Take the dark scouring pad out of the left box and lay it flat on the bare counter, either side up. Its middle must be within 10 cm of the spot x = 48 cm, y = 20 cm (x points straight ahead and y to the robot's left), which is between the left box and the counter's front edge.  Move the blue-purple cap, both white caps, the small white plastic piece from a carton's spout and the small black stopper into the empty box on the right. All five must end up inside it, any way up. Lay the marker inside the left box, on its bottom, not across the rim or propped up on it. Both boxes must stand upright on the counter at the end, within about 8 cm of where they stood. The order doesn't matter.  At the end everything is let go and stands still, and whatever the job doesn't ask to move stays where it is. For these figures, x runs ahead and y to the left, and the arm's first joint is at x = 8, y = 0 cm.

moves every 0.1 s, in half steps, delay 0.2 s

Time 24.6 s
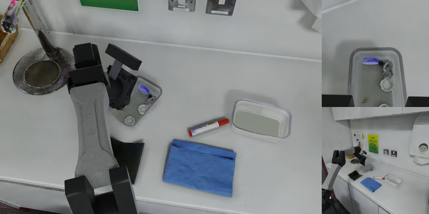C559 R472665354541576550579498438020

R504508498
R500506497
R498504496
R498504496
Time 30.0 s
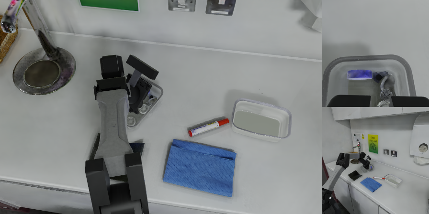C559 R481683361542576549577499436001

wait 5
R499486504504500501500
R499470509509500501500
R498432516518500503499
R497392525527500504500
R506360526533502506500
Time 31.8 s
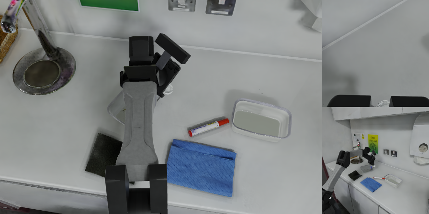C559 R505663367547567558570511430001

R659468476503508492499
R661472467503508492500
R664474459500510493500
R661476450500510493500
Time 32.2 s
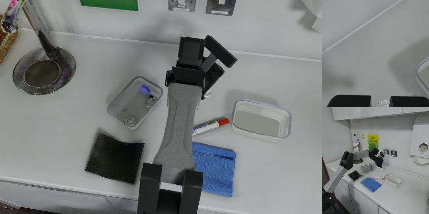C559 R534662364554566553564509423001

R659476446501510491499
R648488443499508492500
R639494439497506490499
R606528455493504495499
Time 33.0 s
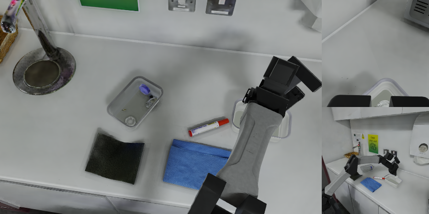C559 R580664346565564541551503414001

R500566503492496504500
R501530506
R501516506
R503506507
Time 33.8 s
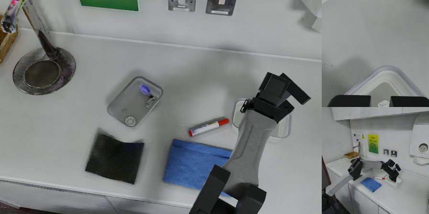C559 R580681346561570537552499415002

R498508499
R500506500
R500506500
hold
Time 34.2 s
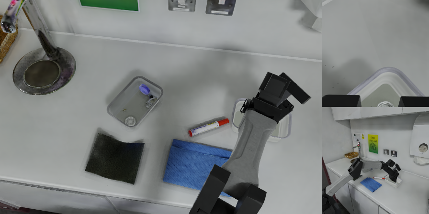C559 R581681346561570538553499415012

hold
R502494501
R502494501
R500494500
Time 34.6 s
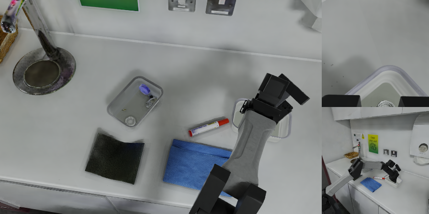C559 R580683346561570537553499415012

hold
hold
R500482500501500498500
R500466500504500498500
R502428501509500494500
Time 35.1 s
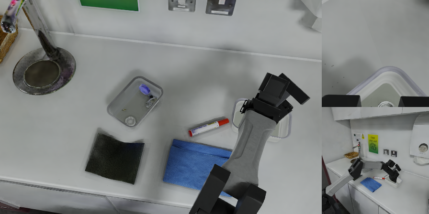C559 R580682346561570537553499415012

R503390502514500490500
R485358507519498491500
R472332512521498491500
R430356526520494497508
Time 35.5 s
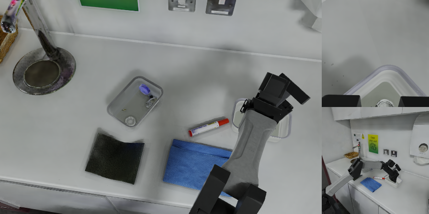C559 R580680346561570537553499415012

R389396542514488505508
R349436550508486513500
R331458552506484516500
R331456542507486517500
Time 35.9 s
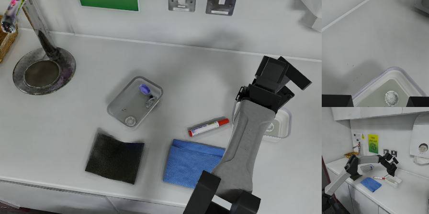C559 R566666349557571542559501419021

R334446534509490519500
R337440519507492517500
R338436515509492519500
R335432508507492517500
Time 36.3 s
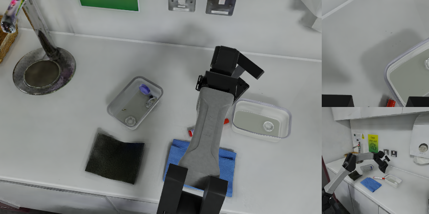C559 R541669353545579542566502425021

R334432499506492519500
R337434492506494516500
R340434484506494516500
R343440476504494515500
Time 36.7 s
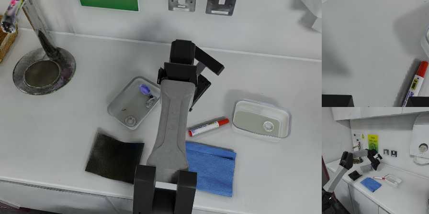C559 R513668352534585539572503430021

R343446472502492514500
R365464480502492511500
R383478488504490508500
R419484496505494506500
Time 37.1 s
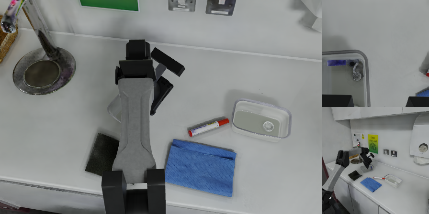C559 R487667347526590534577502437021

R445494495502496504500
R467496498
R478498499502500501500
R486500500
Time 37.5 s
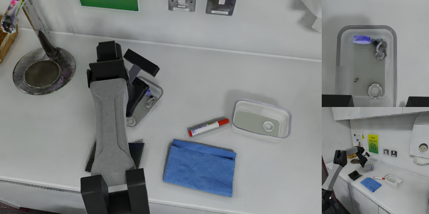C559 R474666345522591536581504442021

R488500499
R490500500
R490500500
R490502500
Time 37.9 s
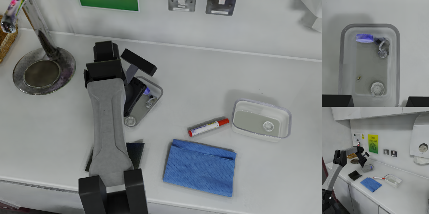C559 R473666345521591536582504442021

R491504499
R493504500
R497504500
hold
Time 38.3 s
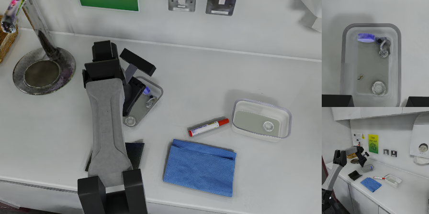C559 R472666345521591537581504442021

hold
hold
hold
hold
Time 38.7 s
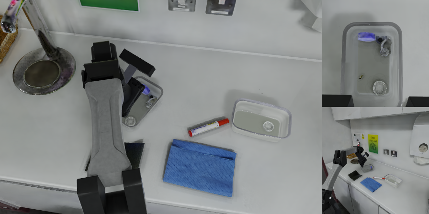C559 R471666345521591536581504442021

R507510507
R513520516
R511540523
R508556527
R508556520
R509556509
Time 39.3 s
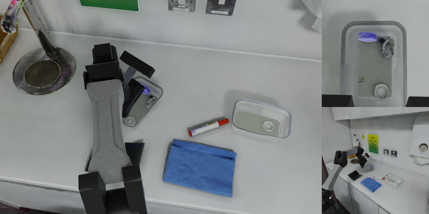C559 R471671348521591537581505442021

R511556498
R511556495494500498500
R513550492494500498500
R513540492494500498500
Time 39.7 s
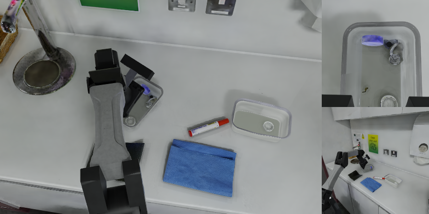C559 R470677351521590539581507442021

R511528491494498498500
R511520491
R513516492
R511516491
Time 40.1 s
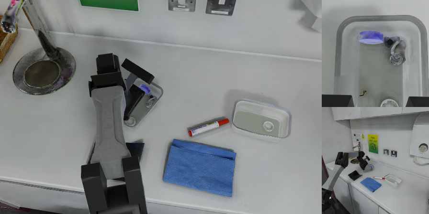C559 R470681351521590538581506442021

R511514491
R511514491
R512510494
R510504497
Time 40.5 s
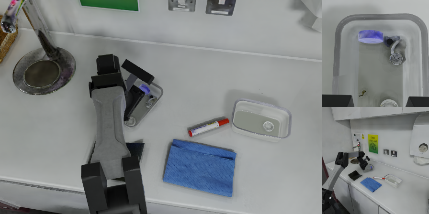C559 R470682351521590538581505442021

R508502499
R503502500
hold
R499496502
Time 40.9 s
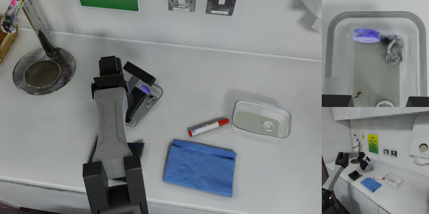C559 R472684350521591536582504442021

R499496502
R499496502
R499496502
R499496502
R499496502
R499496502
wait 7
R499496502500502500480
R499498502500502500480
R500496503502502501494
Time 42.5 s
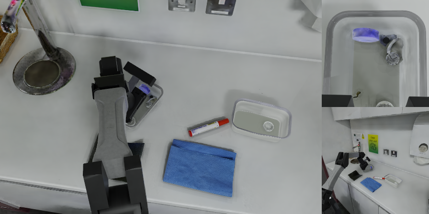C559 R472684350521591536582504442013

R500502500
hold
hold
hold
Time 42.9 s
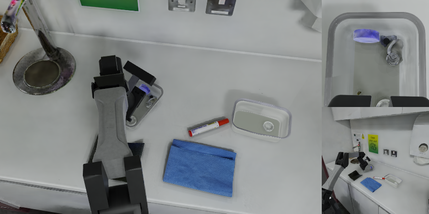C559 R472683350521591536582504442000

hold
hold
hold
hold
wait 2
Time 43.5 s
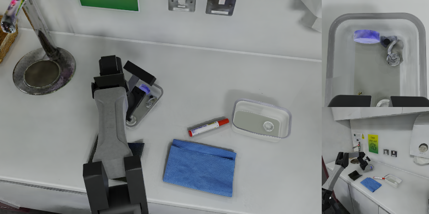C559 R472683350521591537581505442000

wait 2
R500482500
R500466500504500501500
R500428503512500501500
R499390504518498503500
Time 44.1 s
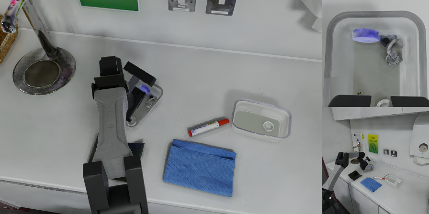C559 R472684350521591536581504442000

R507358505522498503500
R515344503527498504500
R544370514525496503500
R570404515519494501500
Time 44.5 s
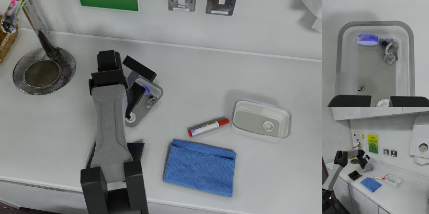C559 R472673350520589540581508442000

R607448522511488498500
R629474525508484496500
R640478524509480494500
R643482520509478491500
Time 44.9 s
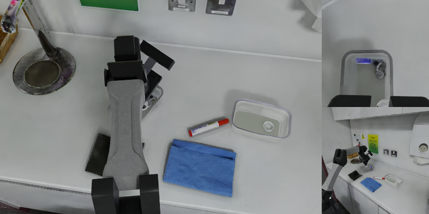C559 R485661353519586548580515442000

R642486515509474491500
R642488510510472490500
R645490507511472488500
R648494502510472485500
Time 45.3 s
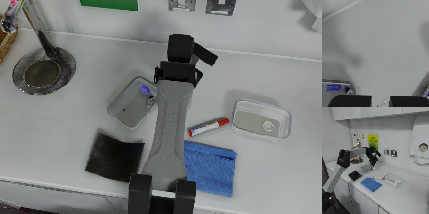C559 R512660355519583553583516446000

R648496495510474483500
R652498490509474480500
R641504485508474481500
R632510483507474480500
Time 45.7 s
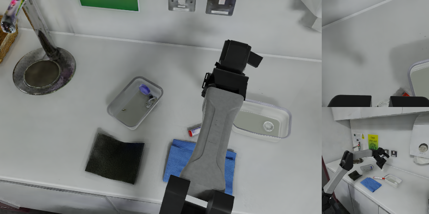C559 R539659352520579559587514452000

R597542491502478487500
R566568500497480490500
R527594510491482499500
R505606513489486502500
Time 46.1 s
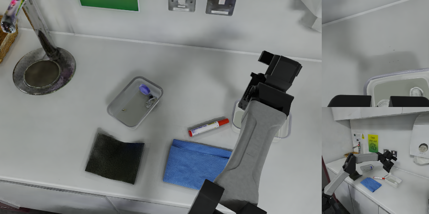C559 R561662347521575562590510457000

R498586516492488501500
R497562515494492501500
R498536513497492498500
R498522516500494497500
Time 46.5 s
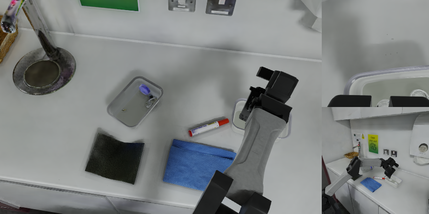C559 R564678347517580558591510460000

R500508517501494496500
R500502517503494495500
R500500517503494495514
R498502513501494496513
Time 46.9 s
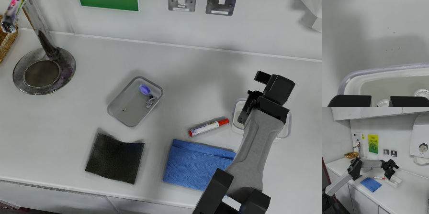C559 R563682347516581556591510461000

R496504509500494497511
R497504510500494497500
R499504509
R495504507
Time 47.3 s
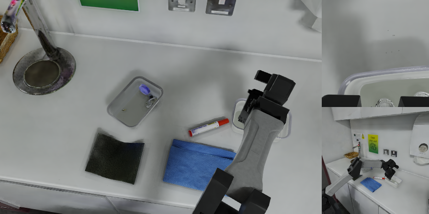C559 R564681348516580557592509461012

R493502503
R493500503
R495500504
R496498502
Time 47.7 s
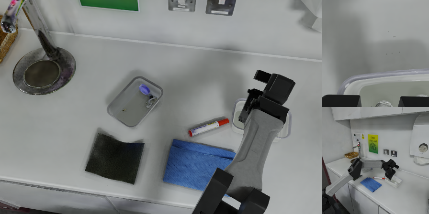C559 R564682348516580557592508463012

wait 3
R500484500503500500500
R502470501504500498500
R500432500509500494500
R502394501513502492500
R490368503515504489500
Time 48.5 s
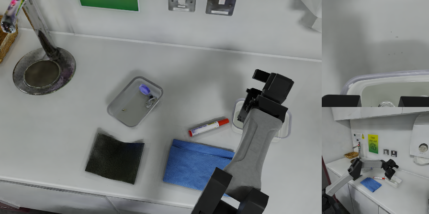C559 R563682348515580557593509463012

R483346507519506487500
R459362520515514486519
R438400522506524487519
R414448525497534490507
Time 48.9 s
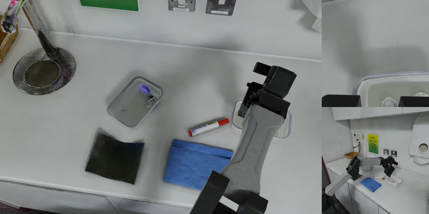C559 R561671349517578560593508464018

R402474524494540491500
R403476519496546488500
R411476515500550483500
R415476506502554480500
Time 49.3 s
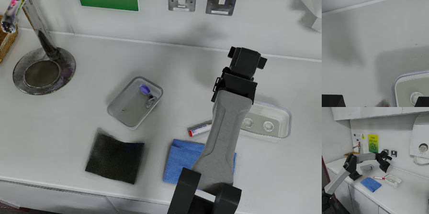C559 R543667355525579556590502456031

R418474501505554476500
R418474498510552475500
R420470499517550473500
R422468496521548471500
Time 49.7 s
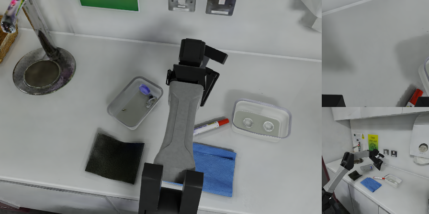C559 R523667358541578547581493442031

R425468488521546471500
R433468487525540471500
R440466492531536473500
R432474489530530475500
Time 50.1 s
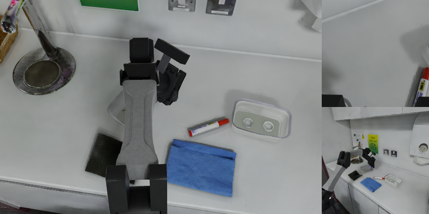C559 R502664358559567544569486428031

R420480485529526474500
R416496484521514478500
R418516488513506482500
R444526492506504487500
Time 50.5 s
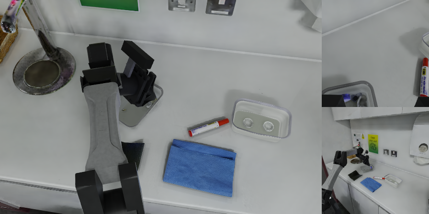C559 R488661357569556547562488423031

R469526492503504492500
R487512498505504496500
R497498500507504497500
R506494502505504496500
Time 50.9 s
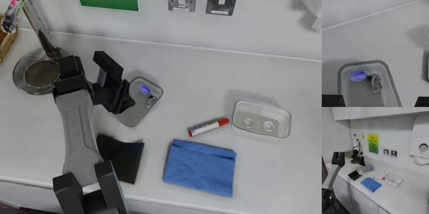C559 R475666355570552549564485425031

R506494502505504496500
R506494502507504497500
R504494501507504497500
R506496499504504498500
R507496497
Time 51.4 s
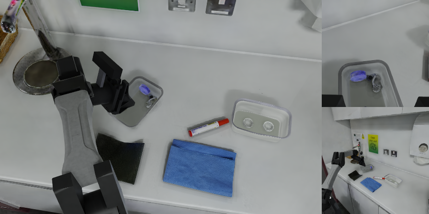C559 R475666356571551549564485424031

R504498498
R504498498
hold
hold
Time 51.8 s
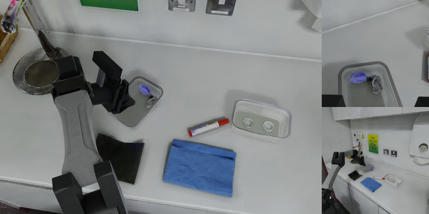C559 R475666356571550549563486423031

hold
R541506507500506500500
R586510517500512500500
R584524527498508499500
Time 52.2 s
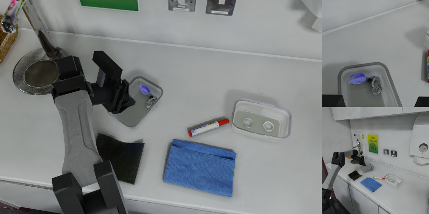C559 R476666356572549549562486423031

R574532533496502499500
R545552527491496499500
R522572518488490499500
R509578511486490500500
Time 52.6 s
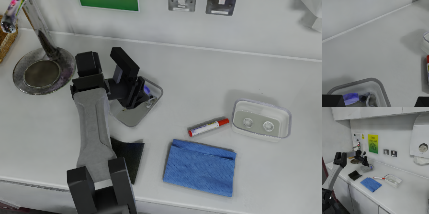C559 R487667361575547547557491419031

R509576504486490500500
R508566506490492500500
R509560504490494500500
R510548503490496500500
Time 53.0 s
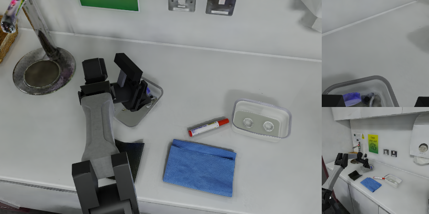C559 R487675363573547549560489421031

R512542501490496500500
R510532503492496501500
R512524501494496501500
R512522501494498501500
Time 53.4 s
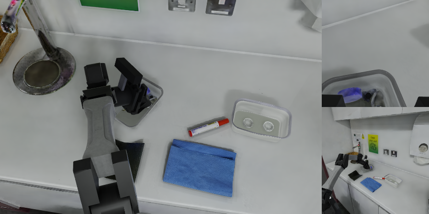C559 R487680363573548549561488422031

R511522498492498501500
R512516501494498501500
R510514503
R510512503
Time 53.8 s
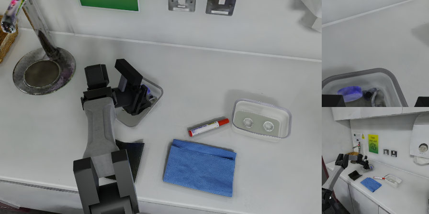C559 R487681363573548549561487422031

R509510501
R503506502
hold
hold
